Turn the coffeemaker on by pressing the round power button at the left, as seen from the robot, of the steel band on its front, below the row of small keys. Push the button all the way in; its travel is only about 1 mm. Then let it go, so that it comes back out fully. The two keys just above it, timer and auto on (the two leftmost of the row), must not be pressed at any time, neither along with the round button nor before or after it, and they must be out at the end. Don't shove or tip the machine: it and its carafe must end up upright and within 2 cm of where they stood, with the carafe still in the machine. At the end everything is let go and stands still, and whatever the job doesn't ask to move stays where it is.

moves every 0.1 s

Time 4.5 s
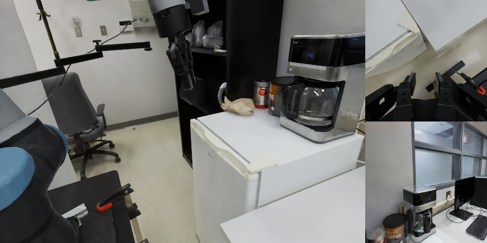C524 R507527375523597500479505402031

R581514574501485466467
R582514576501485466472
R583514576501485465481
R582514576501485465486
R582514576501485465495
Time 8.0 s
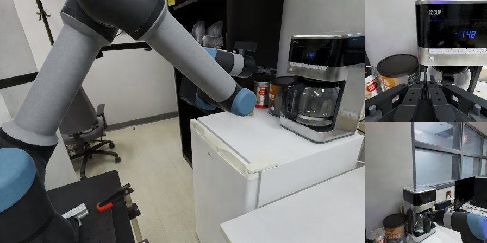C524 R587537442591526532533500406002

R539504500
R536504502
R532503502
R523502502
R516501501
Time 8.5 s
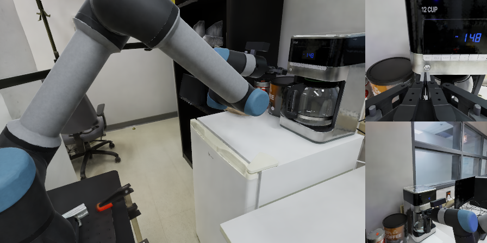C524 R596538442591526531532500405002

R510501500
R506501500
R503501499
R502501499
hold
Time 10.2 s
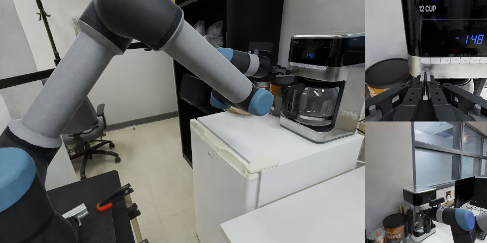C524 R599538443591526531532500405002

R503500501
R503500501
R503500501
R503500501
R502500501
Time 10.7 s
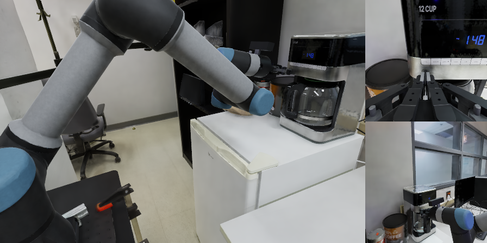C524 R600538443591526531532500405002

R500500500
hold
R499500500
R498500500
R497500500
R497500500
R496499499
R495499499
R487498496500500500540
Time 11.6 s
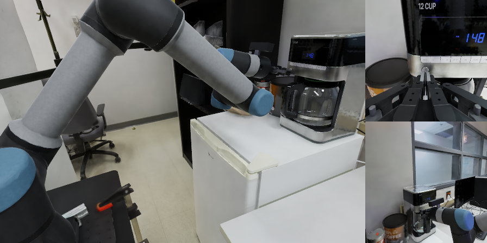C524 R599539443591527531532500405002

R480496494500500500540
R467494490500500499540
R456492486500500499540
R447489484501500499540
R442486482501500499540
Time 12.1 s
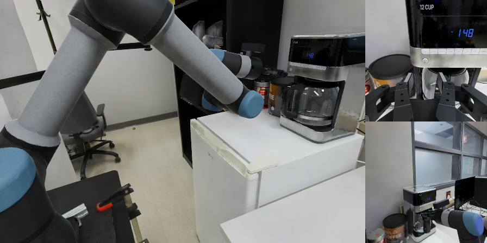C524 R590539439591527531532500405042

R446485483501500499540
R452485485500500500540
R464487489500500500537
R475489492500500500524
R484492496500500499509
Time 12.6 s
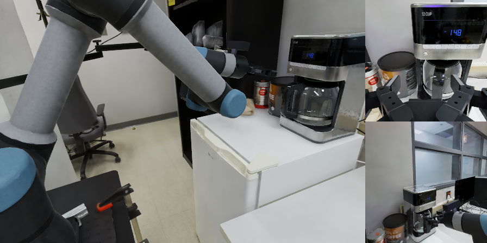C524 R577536435591527531532500405083

R490494498
R494495499
R496495500
R497495500
R498496500
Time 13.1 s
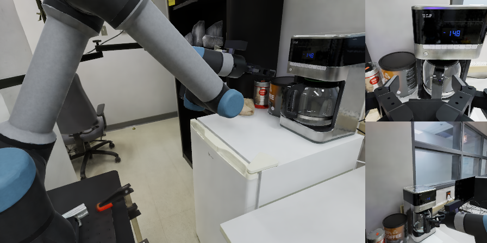C524 R576535435591526531532500405085

R498497500
R499498500
hold
hold
hold
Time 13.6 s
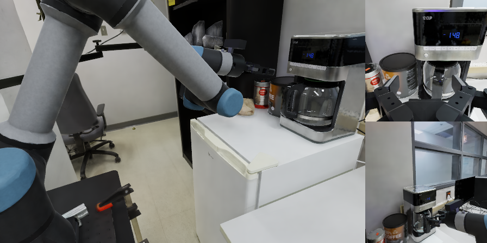C524 R575534435591526531532500405085

hold
hold
hold
hold
hold
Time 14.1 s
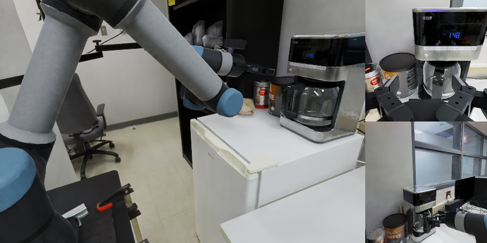C524 R575534435591526531532500405085

hold
hold
hold
hold
hold
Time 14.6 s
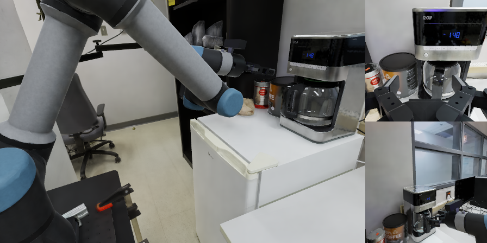C524 R575534435591526531532500405085

done
